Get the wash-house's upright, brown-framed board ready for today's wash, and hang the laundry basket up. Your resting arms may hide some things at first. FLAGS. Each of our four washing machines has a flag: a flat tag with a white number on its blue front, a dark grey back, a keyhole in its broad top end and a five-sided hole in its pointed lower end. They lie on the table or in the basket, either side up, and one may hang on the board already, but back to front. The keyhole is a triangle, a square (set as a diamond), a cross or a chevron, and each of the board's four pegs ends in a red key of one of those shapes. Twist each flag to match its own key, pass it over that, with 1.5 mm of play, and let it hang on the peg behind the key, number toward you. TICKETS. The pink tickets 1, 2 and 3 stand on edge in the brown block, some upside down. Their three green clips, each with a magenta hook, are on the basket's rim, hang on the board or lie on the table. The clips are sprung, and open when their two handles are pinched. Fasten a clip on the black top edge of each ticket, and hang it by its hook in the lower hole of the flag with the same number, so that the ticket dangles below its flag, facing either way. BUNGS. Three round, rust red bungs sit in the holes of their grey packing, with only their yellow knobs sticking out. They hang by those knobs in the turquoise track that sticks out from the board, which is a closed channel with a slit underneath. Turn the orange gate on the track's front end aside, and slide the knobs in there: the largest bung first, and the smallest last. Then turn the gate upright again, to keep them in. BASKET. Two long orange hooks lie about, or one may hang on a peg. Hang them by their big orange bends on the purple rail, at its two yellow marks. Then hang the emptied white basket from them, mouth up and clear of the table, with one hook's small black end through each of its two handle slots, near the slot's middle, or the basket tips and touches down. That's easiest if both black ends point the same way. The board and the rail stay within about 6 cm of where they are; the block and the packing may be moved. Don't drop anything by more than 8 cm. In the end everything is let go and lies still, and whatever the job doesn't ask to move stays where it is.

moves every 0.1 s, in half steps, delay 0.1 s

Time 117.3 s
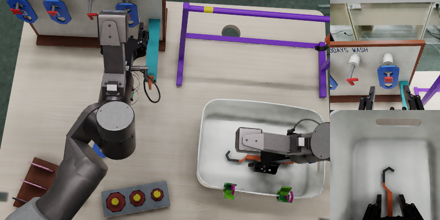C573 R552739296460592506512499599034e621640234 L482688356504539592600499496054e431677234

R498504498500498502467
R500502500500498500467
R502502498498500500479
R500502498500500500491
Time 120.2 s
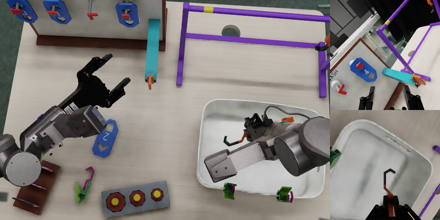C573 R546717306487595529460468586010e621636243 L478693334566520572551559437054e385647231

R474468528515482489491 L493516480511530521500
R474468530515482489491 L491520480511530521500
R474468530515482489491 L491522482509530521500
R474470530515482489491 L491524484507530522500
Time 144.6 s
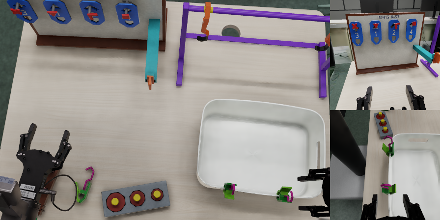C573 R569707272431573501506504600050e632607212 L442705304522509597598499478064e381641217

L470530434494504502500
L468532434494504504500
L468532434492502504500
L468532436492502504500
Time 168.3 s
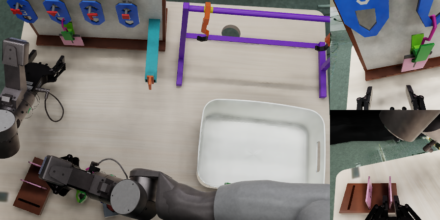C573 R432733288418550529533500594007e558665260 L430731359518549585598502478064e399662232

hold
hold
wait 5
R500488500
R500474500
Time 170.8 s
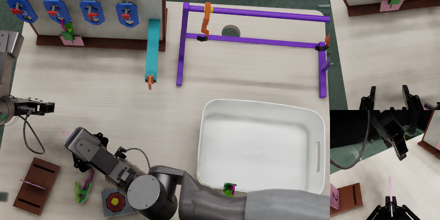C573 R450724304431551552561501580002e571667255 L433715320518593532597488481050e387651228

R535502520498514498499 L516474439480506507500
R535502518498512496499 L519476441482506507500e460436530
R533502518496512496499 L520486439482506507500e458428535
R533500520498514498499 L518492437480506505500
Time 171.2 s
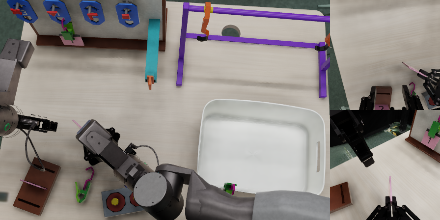C573 R457724308437553557567500574002e574667254 L437711307515597517597489480050e382643232

R533500518498514498499 L526502436480502501500
R535502516496512498499 L531510442482500499500e491474521
R535502516496512498499 L535524446486498499500e495486518
R537502516498514498499 L531532450488496501500
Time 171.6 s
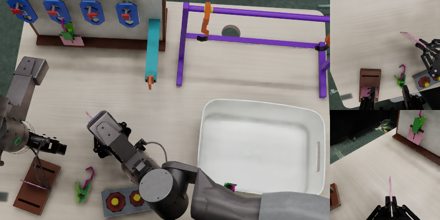C573 R464723312444555562574501567002e577667252 L442712295515599504597486481050e379637236

R535502514496514498499 L535544454490494503500
R535502514496512498499 L538550458492492504500
R533500516496510498499e511506481 L534552462494492506500e515522519
R529502512496508498499e509506481 L528546470496492506500e511512523
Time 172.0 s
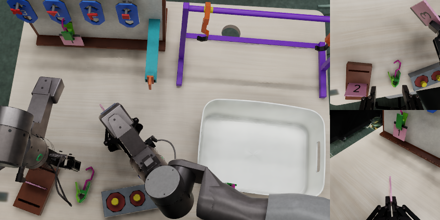C573 R471723316450557565580501560002e579667251 L448720286512599499599488488050e382642237

R522502507496508500499 L517536481498494508500
R514502503 L511522487
R512500503 L511518489500498504500e505502518
R512500503498504500499 L508520492500496506500e505498522
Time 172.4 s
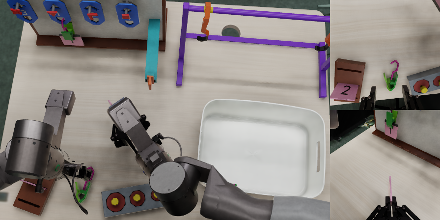C573 R475723317453558566582502557002e580668249 L452727283508600499599492492050e384645240

R512502503 L508520492500498506500
R510502501 L508516494500498504500
R510502501498502498499 L508514492500498504500
R508500504 L506514494e503496522
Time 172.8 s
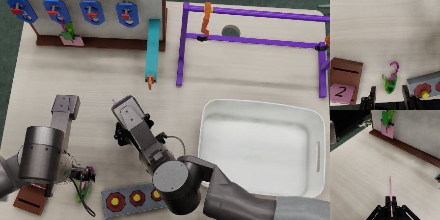C573 R477723318454559567583502556002e581668248 L453730282504600499600496494050e385646243

R506498504 L508514492500498504500e502492526
R508500504498502500499 L500512496500498506500
R506500502 L502508496
R504500500 L504504498
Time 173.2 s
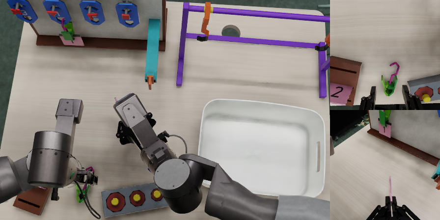C573 R478723319455559567584502555002e582668248 L454732281502600499600498496050e386646246

Le499494510
Le499494510
hold
hold
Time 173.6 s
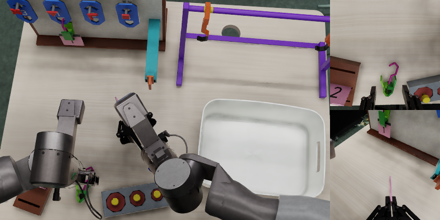C573 R478723319455559567584502555002e582668248 L454733281501600499600499496050e386645247

hold
hold
hold
L500516498
L500528498502500502500
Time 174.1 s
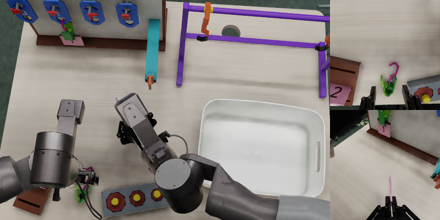C573 R478723319455560567584502554002e582668248 L454733281501600500600499496050e387645247

L502528494
L504524492
L502520496e501492516
L502518496e499490520
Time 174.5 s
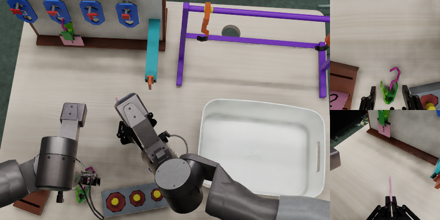C573 R478723319455560567584502554002e582668248 L454738281501600500600499496050e388647247

L496514502
L498514500
L500514498
L502514498
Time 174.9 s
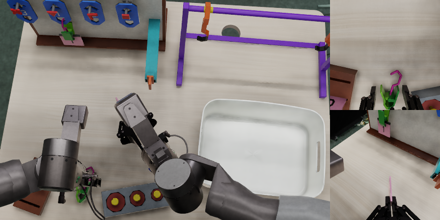C573 R478723319455560567584502554002e582668248 L454741281500600501600500496050e388646249

L500510498e501494512
L502504496500500500462e499492512
L498500500500500500462
L500500500500500500474
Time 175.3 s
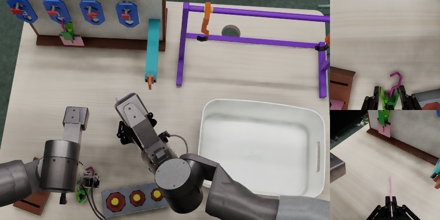C573 R478723319455560567584502554002e582668248 L454743280500600500600500496031e388646251

L500500500500500500489
L500500500500500500489
L500500500500500500489
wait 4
L500480500
L500460500
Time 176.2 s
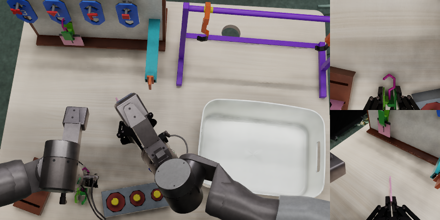C573 R478723319455560567584502554002e582668248 L454742280500600500600500496023e387645250

R492488496514492499499 L493446510509504487490
R482476493528484496499 L483442517517506475490
R477472489532480496499 L473440518512504473490
R475468491532480496499 L477440519508504473490
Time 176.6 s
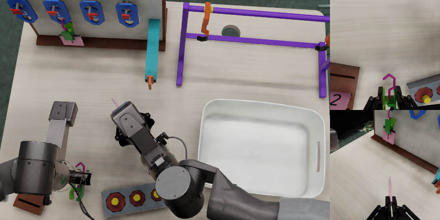C573 R476720318451551571580494560003e583667249 L453732282513599506599488493023e381635246

R480466495530480492499 L482440529507504476490
R478464497530478492499 L484440533505504476490
R480460501532478494499 L488440537504502474490
R482460501532480492499 L484442539502500474490
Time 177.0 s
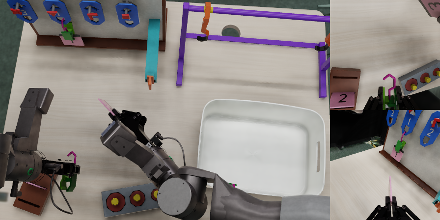C573 R471712317442537573570476568003e584665252 L451720287533594509594468489023e374619240

R484462505531480490499 L482444541503500476490
R480458505532480492499 L483446545503500478490
R484460507534482492499e505488514 L485446545503500478490
R486462505534482492499e507488514 L485448547503498476490
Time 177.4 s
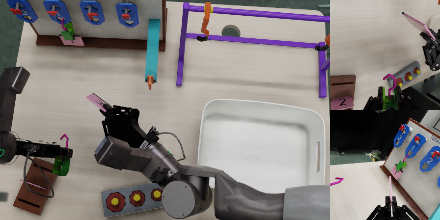C573 R468703317434524571558456569003e586661257 L450708294551586509586450488023e372610236

R490466507531482490499 L485450547503498476490
R490464509531482490499 L483450547505498478490
R491464511533484490499 L485450549505498478490
R492468508535486490499 L485452549505498478490
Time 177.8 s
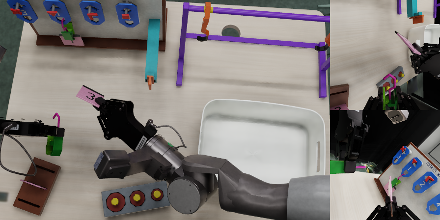C573 R465696318426512567546437562003e587658260 L448698302566574510575435487023e372607234

R494470506535486490499 L485452551505498478490
R494470506533486490499 L487454549507498478490
R496472508534488492499 L487454551509498477490
R498476508536490492499e501490512 L489456551507498478490
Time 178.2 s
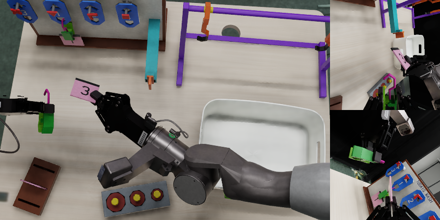C573 R464689319421501561536420548003e587654265 L446688312578562513563424485023e372609235

R498480504535490490499e501492510 L489456555509498477490
R500480504535490490499 L491456555509498477490
R502484504535492490499 L493458554511498475490
R504488504535492490499 L495458556513498475490
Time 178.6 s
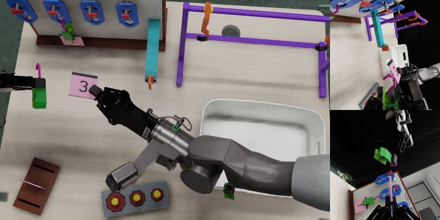C573 R464685320416491554527408528003e587652267 L445679322587546517549415481023e373613239

R504490502535492490499 L497462558513498477490
R506492502537494490499 L501462560515498475490
R508496500537494490499 L515466557515500475490
R508500500535492490499 L525472555515500475490
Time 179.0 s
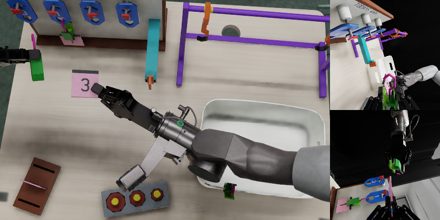C573 R466683320413484546520402503003e587649270 L445671333594528521533410473023e375620244

R510502499535494490499 L543482544515502477490
R510504497535494490499 L554494533511502479490e528554530
R510506493536492492499 L563504516505502484490e525550521
R510506495534492494499 L558510505501502488490
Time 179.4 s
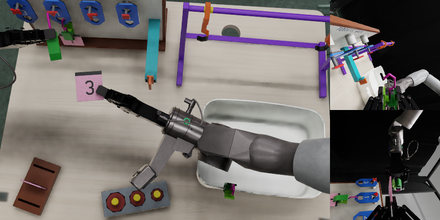C573 R468683319410478537514403478003e586648271 L454668341597512521519409464023e380629251

R506506498522494495499 L538506498500502494490
R504506498518494497499 L532504496
R504502494518492499499e492506498 L532506496500502496490
R504506496516494497499e492508498 L534508494
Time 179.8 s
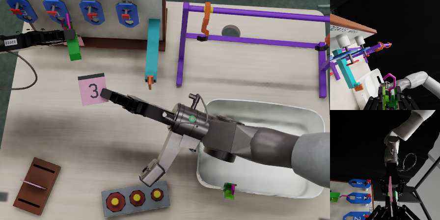C573 R470684318408475528514408463003e584647273 L462670341598508521515408464023e382634252

R502504498512496499499 L526508494
R500502498510496499499 L518506495498500498490
R498502498 L512506491
L505508490
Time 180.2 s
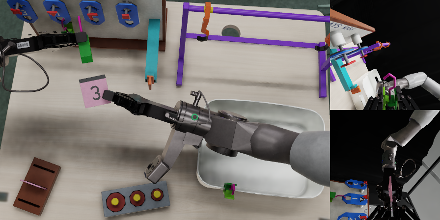C573 R471684317407473524514411456003e583648272 L466671340598507520513407465023e383635253

L503508486
L501508486
L503510486
L501508490
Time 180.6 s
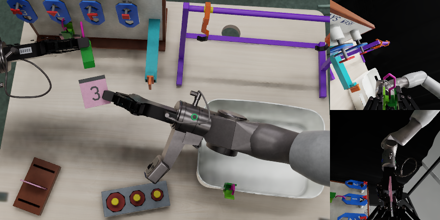C573 R470684317406473523514412456003e583648273 L467672338598506520513407465023e383635252

L500504494
hold
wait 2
L500504498496498496490
L498510496494496494490
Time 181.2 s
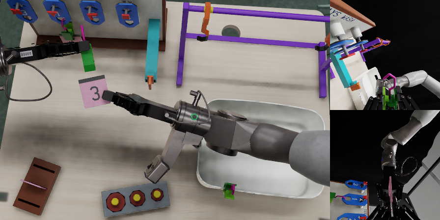C573 R470685317406473523514412455003e583648273 L467673337598506520513407465023e382635251

L496516494494496492490
L496516494494496492490
L499514490496498496490
L503510486
